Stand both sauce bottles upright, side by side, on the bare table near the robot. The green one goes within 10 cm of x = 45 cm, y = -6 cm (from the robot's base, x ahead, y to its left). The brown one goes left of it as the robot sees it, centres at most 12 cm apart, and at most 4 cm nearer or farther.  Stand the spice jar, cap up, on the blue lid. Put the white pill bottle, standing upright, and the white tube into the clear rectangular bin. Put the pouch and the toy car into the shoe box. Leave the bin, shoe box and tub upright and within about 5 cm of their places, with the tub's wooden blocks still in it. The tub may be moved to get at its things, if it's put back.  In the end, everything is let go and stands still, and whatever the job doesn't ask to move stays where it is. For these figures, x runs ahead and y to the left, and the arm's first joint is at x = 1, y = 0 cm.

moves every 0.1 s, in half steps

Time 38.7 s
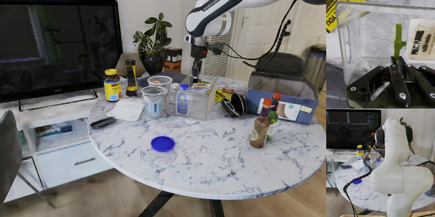C528 R537585484497600502467501406009e595486380

R552356480494500494491
R586398484493518491490
R612432488492536493490
R647464495492556493491
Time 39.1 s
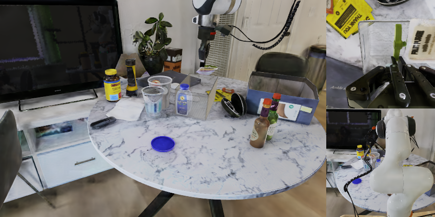C528 R547568485498600503457501410009e599475378

R672484498491566495491
R686492502494572499491
R688494506496574500491
R685492506497576501491
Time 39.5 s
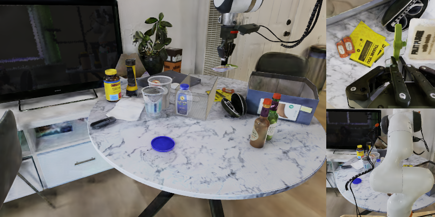C528 R574568489500600500428500430009e607468378

R681490506497576501491
R675488507500576500491
R673488508500576500491
R670488512500576500491
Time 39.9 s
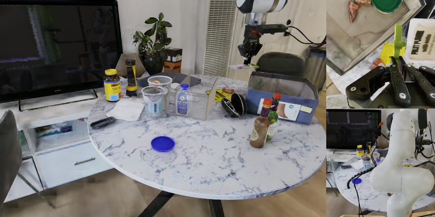C528 R603568493501600500407501463009e614464379

R669490513499576502491
R670490516499576502490
R671492519499576502490
R668498519499576502490
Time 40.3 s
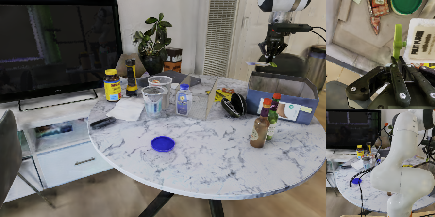C528 R630567496500600501400500502009e621464381

R663506521497576501490
R629526522496566500490
R600540523496554500490
R564574522494534499490
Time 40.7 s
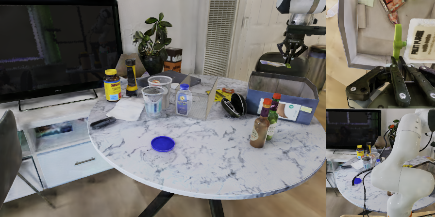C528 R650569497499600502405498532009e628466383

R541604520495518497490
R521628520497508498490
R511642521
R504646521
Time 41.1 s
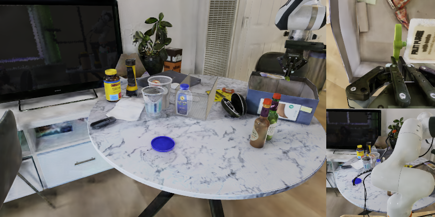C528 R655588497499600500408500539009e629477389

R503644523
R503620523
R503600525
R503572525
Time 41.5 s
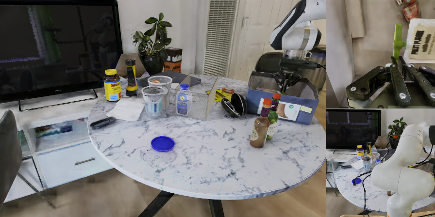C528 R655607497500600499408500540009e630488392

R503554525
R502540524
R503534523
R501524522
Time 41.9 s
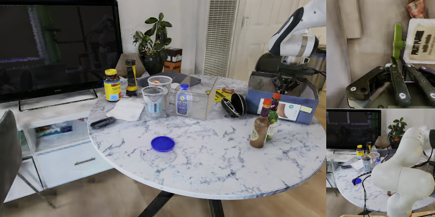C528 R655613498500600499408500539009e631493394

R500518519
R501518514
R500516512
R500516512
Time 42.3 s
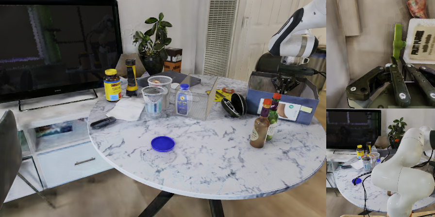C528 R655613499500600500408500539009e631494394

R501516510
R501514505
R501506503
hold
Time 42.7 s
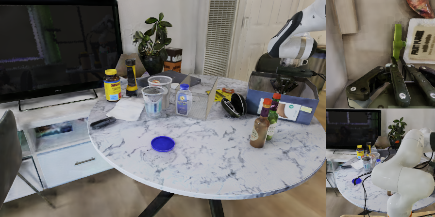C528 R655615500500600501408499539009e632497394

hold
R500498496
R500498496
R500498496
R500498496
R500498496
R500498496
R500498496
R500498496
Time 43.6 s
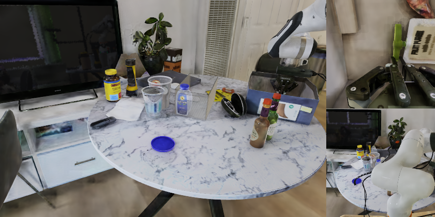C528 R655615500500600500408499540009e632497394

R499498497498500499514
R499498497498500499509
R499498497498500499509
hold
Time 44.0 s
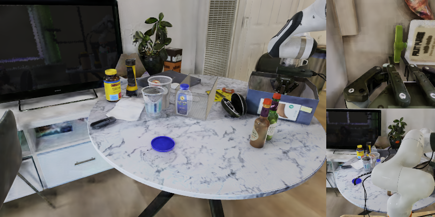C528 R655615499499600499408500540018e632497394

R502496504
R502496504
R502496504
R502496504
R502498501
hold
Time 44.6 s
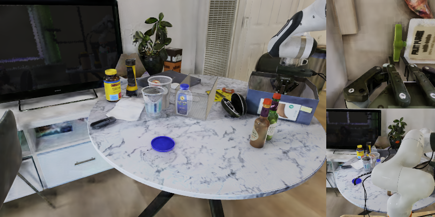C528 R655615500500600500408500540018e632497394

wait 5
R500484500
R500468500
R500428500
R498390496
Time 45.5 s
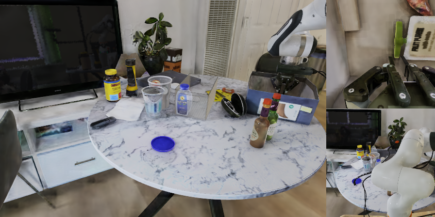C528 R656611501501600500408501539018e631495394

R495346492
R492316486
R479308476
R464312467
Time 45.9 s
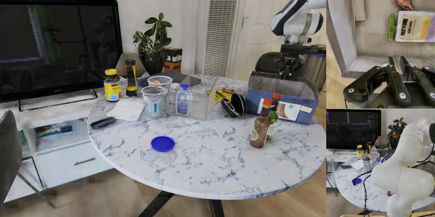C528 R656587504502600501408502539018e630483391

R419354460507486509509
R379394457516472512509
R338444451522460513507
R317478448527454514500
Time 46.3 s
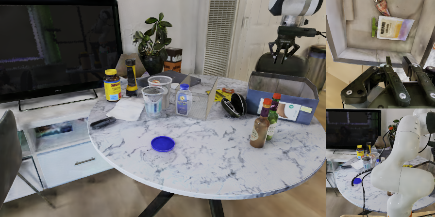C528 R639569504498600509404496529028e625469384

R309494446528450515500
R310498444528450515500
R315494447530450516500
R318486449530450516500
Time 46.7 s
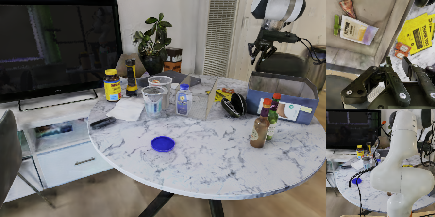C528 R609570501489597521401488505028e617461378

R322484451530452516500
R324482455531452514500
R326482456531452514500
R326482459532452512500
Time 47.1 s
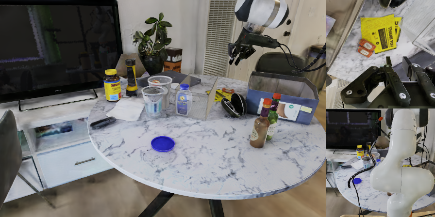C528 R581569498476592531404482480028e613458374

R328484460533452511500
R329484462533452511500
R329486467533452511500
R332490473533454511500
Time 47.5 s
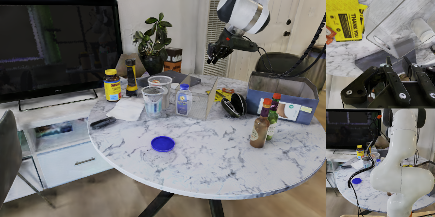C528 R552567493463585536412481456028e610459373

R334494482536454510500
R330496491536456510500
R326498498537456513500
R322498500537456513500
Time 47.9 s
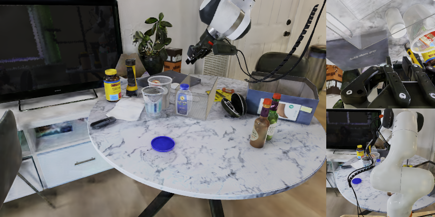C528 R525565488450578538426484434028e607465376

R334504505537458513500
R345510509537460513500
R386536515530470509500
R421560518522482506500
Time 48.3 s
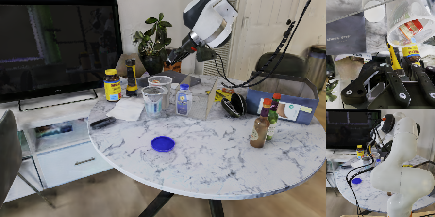C528 R504568486439570536440489420028e604476381

R459564522516492505500
R476556521514496504500
R484530516512496503500
R486506512512496503500
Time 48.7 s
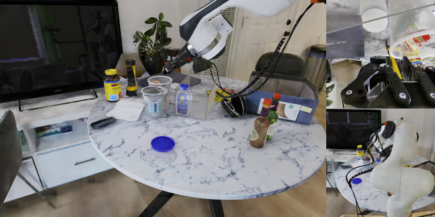C528 R501578487438569536442490419028e602485384

R486490508511496502500
R485484505511496502500
R487486502511496502500
R487490499509496501500
